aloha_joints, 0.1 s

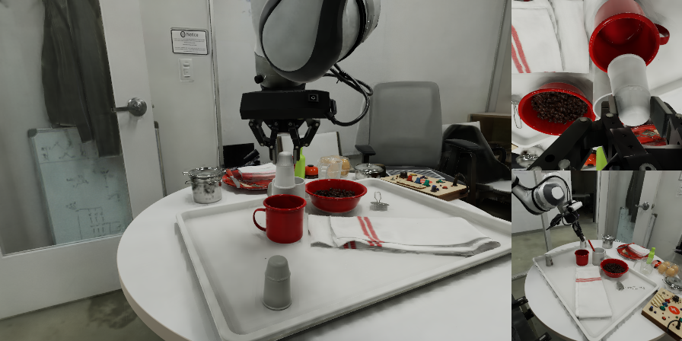R joints -106 -31 126 -124 6 155 61, 601 164 183, 33 -26 -91, 63 78 1, 34. Camera 117 497 310, 85 -46 -26, -48 -87 -3
[-1.858, -0.542, 2.201, -2.169, 0.100, 2.712, 1.066, 0.40]

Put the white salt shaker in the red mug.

[-1.881, -0.565, 2.225, -2.148, 0.120, 2.697, 1.067, 0.00]
